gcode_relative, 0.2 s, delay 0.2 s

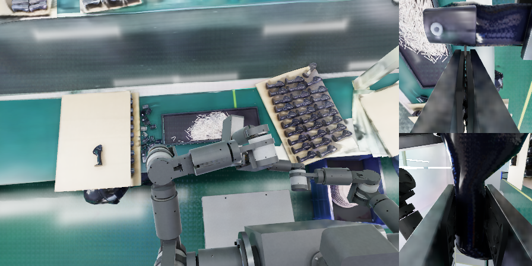R 322 186 193, 14 97 19, 2 19 -98, 17. L 371 198 215, 10 24 -97, -98 17 -6, 0. Camera 168 293 1139, 27 -2 -96, -8 -100 0

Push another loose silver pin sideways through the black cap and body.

T1 G91 G1 X0.0 Y0.0 Z0.0 A0.0 B0.0 C0.0 S0.0
T2 G91 G1 X0.1 Y-1.4 Z-0.8
